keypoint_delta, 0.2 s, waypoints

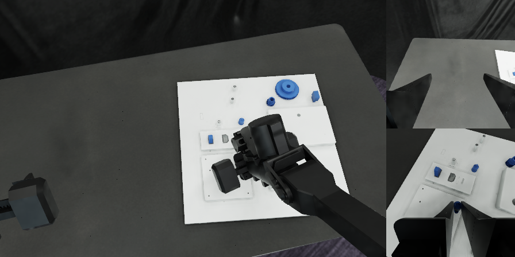R 108 687 279, -24 81 53, 91 0 41, 9. L -290 458 138, -17 64 75, 97 -2 23, 86. Camera 749, -1 89 45, 100 1 0

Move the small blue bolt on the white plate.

R491513494501502495491503493 L500500500
